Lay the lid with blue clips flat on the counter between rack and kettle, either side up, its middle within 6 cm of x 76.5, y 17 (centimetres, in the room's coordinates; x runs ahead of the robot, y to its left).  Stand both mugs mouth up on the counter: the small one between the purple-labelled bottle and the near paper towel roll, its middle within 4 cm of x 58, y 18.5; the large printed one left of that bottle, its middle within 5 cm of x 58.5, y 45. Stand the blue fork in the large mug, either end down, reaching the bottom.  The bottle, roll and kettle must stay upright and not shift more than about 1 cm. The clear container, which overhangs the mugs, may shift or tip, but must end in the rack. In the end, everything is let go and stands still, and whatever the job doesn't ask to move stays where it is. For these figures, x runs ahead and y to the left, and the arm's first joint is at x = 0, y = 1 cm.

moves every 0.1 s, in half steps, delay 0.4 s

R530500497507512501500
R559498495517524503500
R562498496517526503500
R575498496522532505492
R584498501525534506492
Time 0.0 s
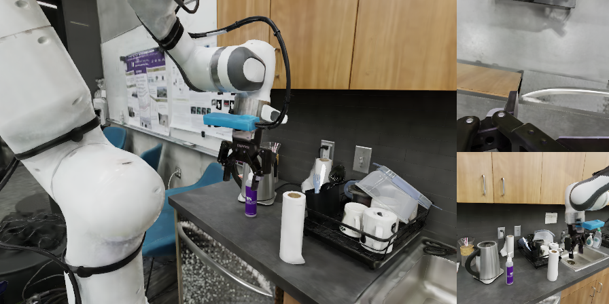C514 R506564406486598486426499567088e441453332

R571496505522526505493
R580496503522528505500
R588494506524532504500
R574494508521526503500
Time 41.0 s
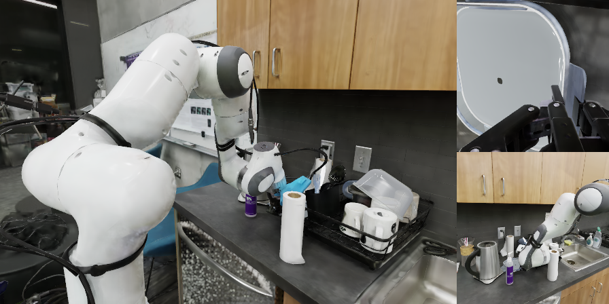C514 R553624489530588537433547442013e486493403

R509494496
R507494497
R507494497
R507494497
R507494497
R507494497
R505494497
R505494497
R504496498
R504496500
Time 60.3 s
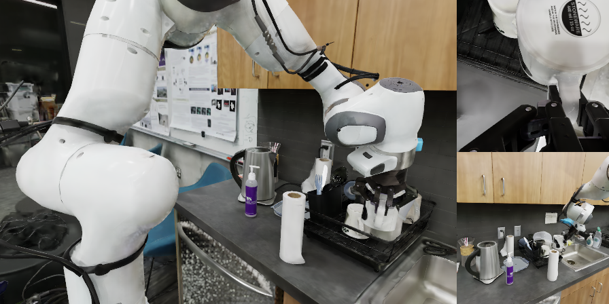C514 R598579408522591535584501446017e482465374

R507496501
R503500503
hold
hold
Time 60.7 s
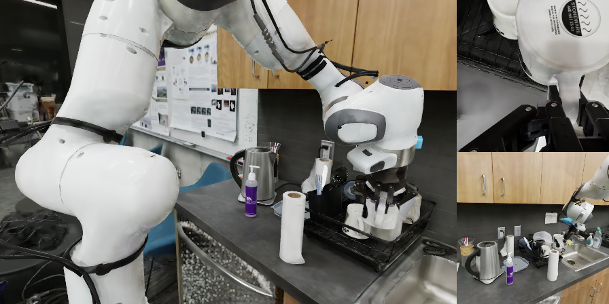C514 R599578408522591535584500446017e481465373

hold
hold
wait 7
R504502498
R504502498
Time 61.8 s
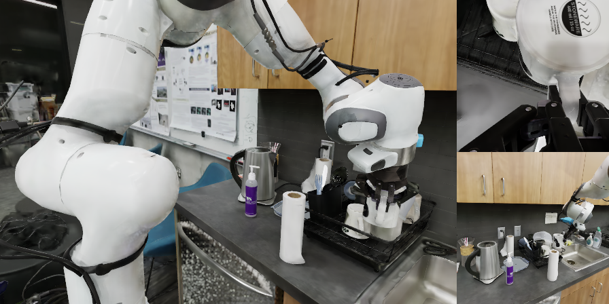C514 R599577408523591535584500446017e481465373

R504500498
hold
hold
hold
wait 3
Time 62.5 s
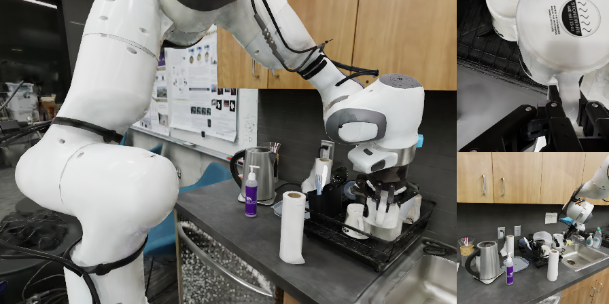C514 R599578408523591535584500446017e481465374

R471472524491486500490
R444442546481474502490
R419412568475464503490
R401390585475460503490
R393384584475458503490
R390386577476456505490
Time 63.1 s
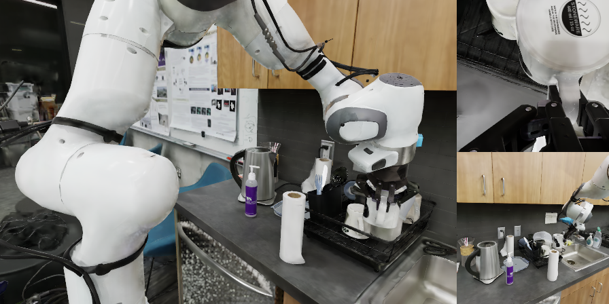C514 R599577409521592533586498448017e480465373

R390396568474456505490
R391404565474458505490
R400424559475462503490
R407440556477466502490
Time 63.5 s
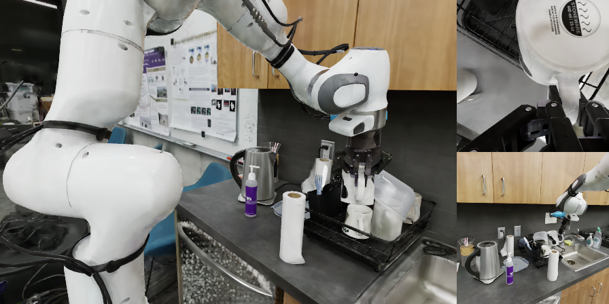C514 R587563421516597520594491468017e473460369

R417458549478470501490
R415472550478470499490
R413482551477470497490
R415486550477470497490
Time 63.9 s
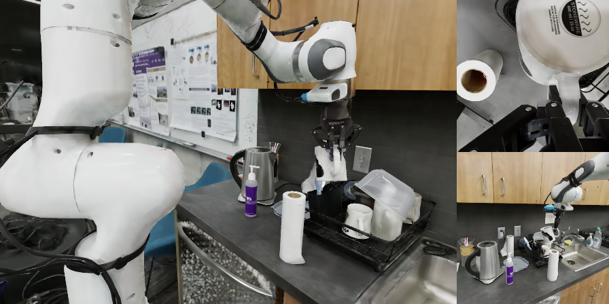C514 R573550432511599508599490488017e468457363

R411494552477472497490
R411502550476472496490
R412508549475472494490
R412516547474472492490
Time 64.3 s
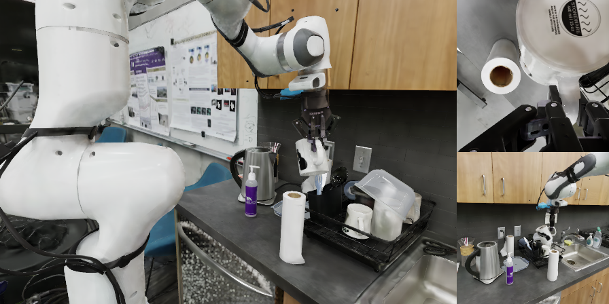C514 R562546439512599498599488503017e466456363

R414522548474472492490
R414528548473474490490
R437524536479480492490
R439524535479480492490
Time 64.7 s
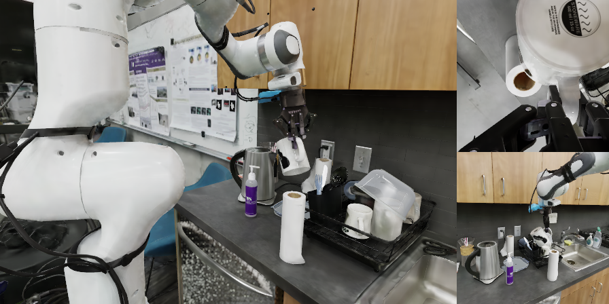C514 R550546446515598488598487517017e463456365

R437524536476478491490
R426524541473474490490
R439520535479480492490
R436522538476478491490
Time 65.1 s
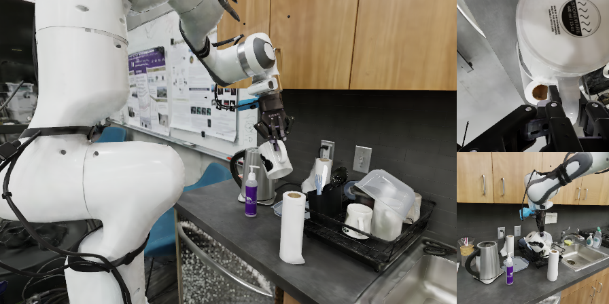C514 R538550453521596480595486529017e460457369

R435524541476478491490
R428524544473474490490
R442520536476478491490
R441522538475478489490
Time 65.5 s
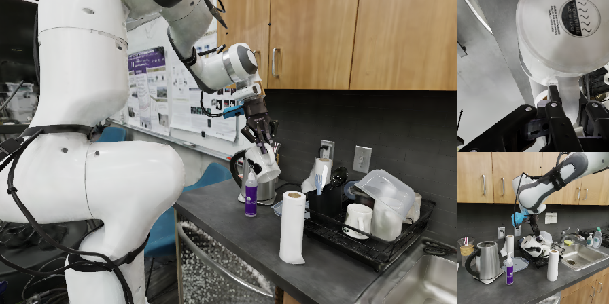C514 R529553458526593473591485539017e457459374

R439526539475476489490
R432528544473474488490
R446522536478478490490
R446526540475476489490
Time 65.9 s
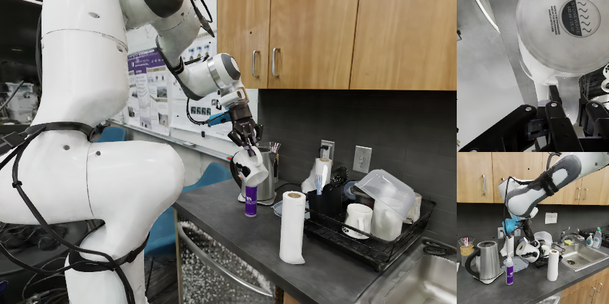C514 R519557463532589467587486548017e453462380

R447530542474476488490
R440534547472472487490
R436542553471468485490
R435546559471466485490
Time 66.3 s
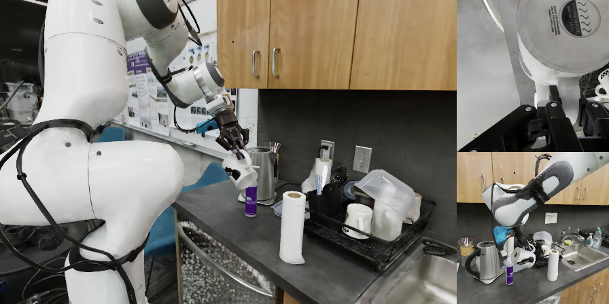C514 R510561469539584463581487557017e448466387

R437548560471466485490
R444550561470466483490
R450552563470466483490
R452552564470466483490
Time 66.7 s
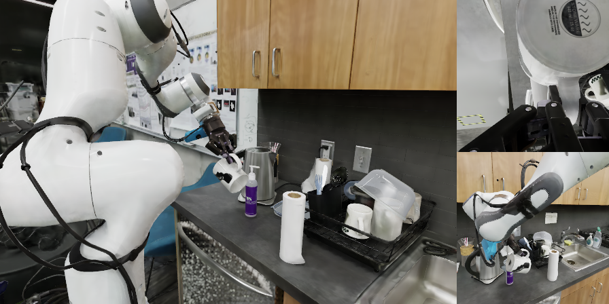C514 R502566476548578460574488566017e443472394

R466536546476474487490
R467536548475474485490
R466538551475472485490
R461544558475468483490
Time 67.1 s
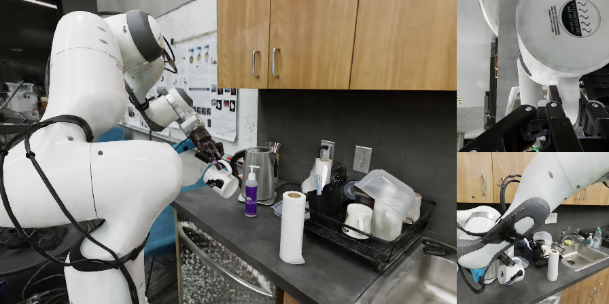C514 R493575484559570460564490576017e436481402

R465536545478474486490
R462540546477474484490
R462544551476472482490
R457548559474470481490
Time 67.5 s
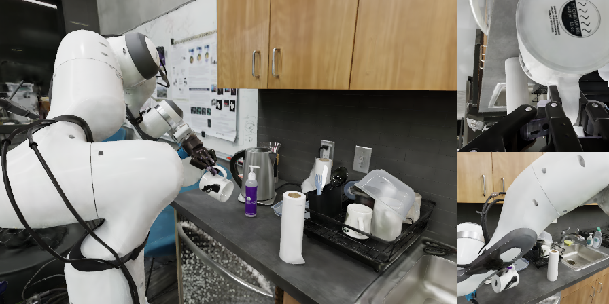C514 R487583492568562462554492584017e431492408

R460560556475470483490
R463566550476474482490
R475550536481480487490
R486542522484486490490
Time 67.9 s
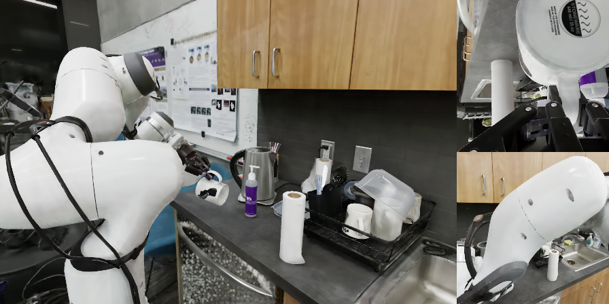C514 R482589498575556465546493589017e428501412

R493534514486488493490
R495522509487490495490
R498516505488492497490
R498508505488492497490
